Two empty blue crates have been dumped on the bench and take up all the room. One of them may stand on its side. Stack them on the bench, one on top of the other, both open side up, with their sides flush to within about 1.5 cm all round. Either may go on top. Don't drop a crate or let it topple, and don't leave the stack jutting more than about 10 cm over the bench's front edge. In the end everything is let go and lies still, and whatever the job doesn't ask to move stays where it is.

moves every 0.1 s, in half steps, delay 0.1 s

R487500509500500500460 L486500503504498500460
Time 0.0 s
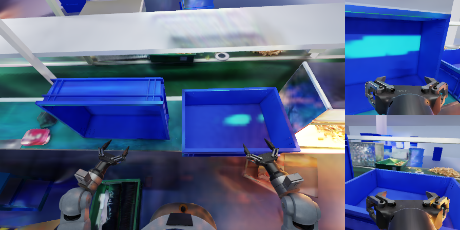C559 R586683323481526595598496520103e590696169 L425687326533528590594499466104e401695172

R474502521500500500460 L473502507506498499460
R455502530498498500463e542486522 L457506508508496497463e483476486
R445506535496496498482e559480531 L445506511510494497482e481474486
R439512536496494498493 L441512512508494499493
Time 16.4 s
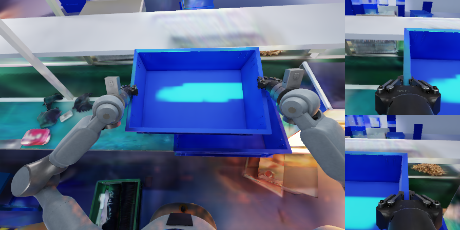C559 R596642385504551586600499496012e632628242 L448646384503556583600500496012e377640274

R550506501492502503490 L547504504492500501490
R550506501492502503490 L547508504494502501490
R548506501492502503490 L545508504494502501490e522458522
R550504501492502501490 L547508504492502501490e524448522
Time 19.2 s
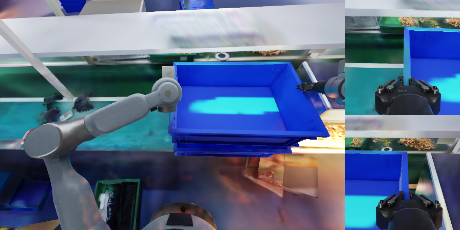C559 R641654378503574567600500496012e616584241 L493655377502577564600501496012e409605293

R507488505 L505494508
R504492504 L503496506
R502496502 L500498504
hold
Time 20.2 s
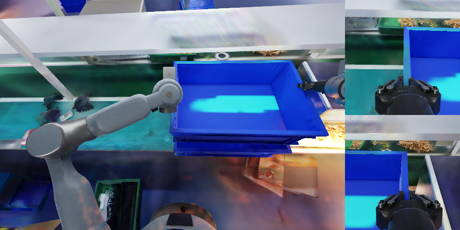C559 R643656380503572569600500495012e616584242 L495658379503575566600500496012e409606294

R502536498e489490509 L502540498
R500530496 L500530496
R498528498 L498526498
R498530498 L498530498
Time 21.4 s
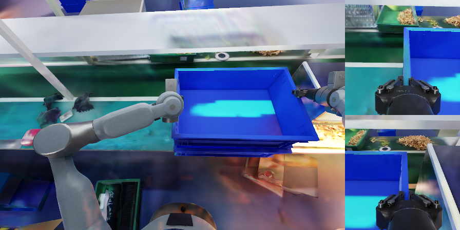C559 R643666380504572570600499495012e616586244 L495669379503574567600500496012e408610295

R498514496 L498514496
R498510496 L498512496
R498510496 L498512496
R498510496 L498512496
R498510496 L498512496
R498510498 L498512496
R498508498 L498510496
R498508496 L498510496
R498508496 L498508496
R498508496 L498508496
R498508496 L498508496
R498508496500500500535 L498508496498500500535
R498508496500500500535 L498508496498500500535
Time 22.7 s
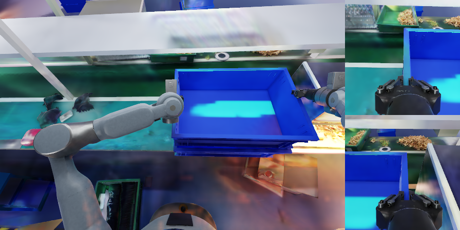C559 R643667381504571570600499495017e617587244 L495670379503574567600499496017e408611295

R498508496498500500528 L500504500500500500529
R502502498500500500510 L502496502502500500511
L502496500
hold
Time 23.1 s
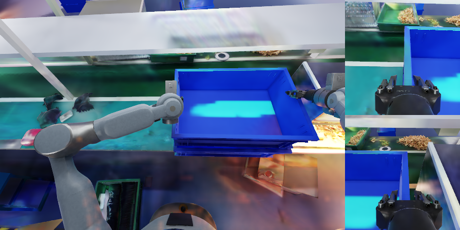C559 R643668380504571570600499495045e617586244 L495671378503575567600500496046e408611295

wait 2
R499484494502500500500 L500480496504500500500
R499466488504500500500 L499464490506500499500
R498450482508500499500 L498448484510500499500
R498444478510500499500 L498442480512500499500
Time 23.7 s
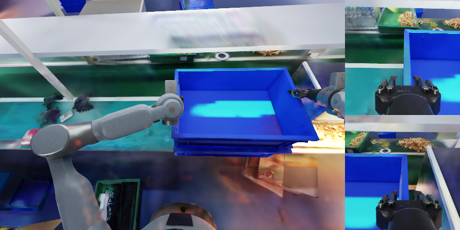C559 R643662378504569572600499495045e618585239 L495665377503572569600500496046e407609294

R496442476510500501500 L498440476514502501500
R494442476510500501500 L496440474514502501500
R495446472508500499500e519510442 L495444470512500499500
R493448471508500499500e521516442 L493444471512500499500
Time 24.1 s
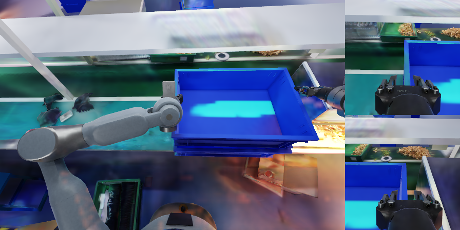C559 R643650373505564577600499495045e620584228 L493653372503565576600500496046e404604290

R489444473510498501500 L491446469510502499500e483464471
R491446471508498501500 L489448467510502499500e481460470
R493458473506500501500 L487456471508500501500
R494466476 L490470475506500501500
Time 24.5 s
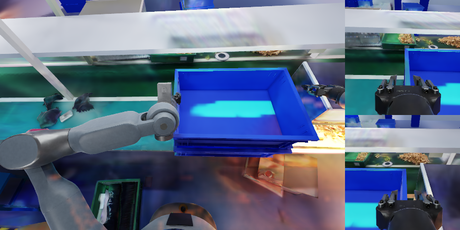C559 R642639367504559581600500495045e622586219 L491643366503560580600500496046e400598285

R497484486 L495484488
R500494496e505508491 L498494496e499488492
Re506510497 Le502490496
hold
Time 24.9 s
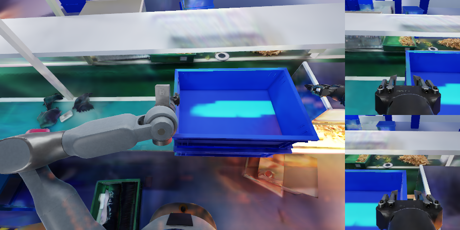C559 R642638365504559581600500495045e623586216 L491640364504558581600500496046e399596283

hold
hold
hold
hold
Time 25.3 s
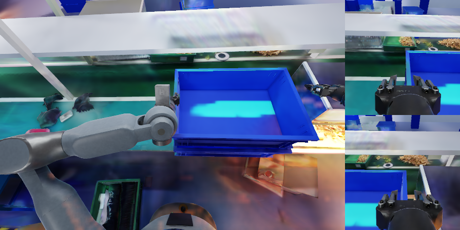C559 R642637366504559581600500495045e623587215 L491640364504558581600500496046e399596283

hold
hold
hold
hold
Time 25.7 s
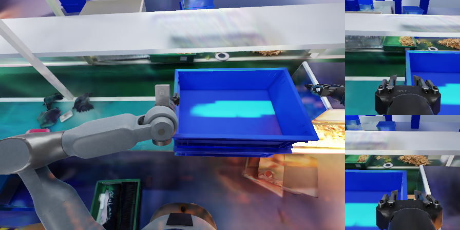C559 R641637366504559581600500495045e623587215 L491640364504558581600500496046e399596283

hold
hold
hold
hold
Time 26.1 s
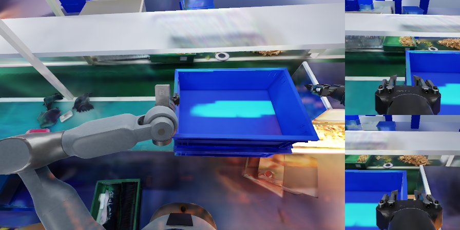C559 R641637366504559581600500495045e623587215 L491640364504558581600500496046e399596283

done
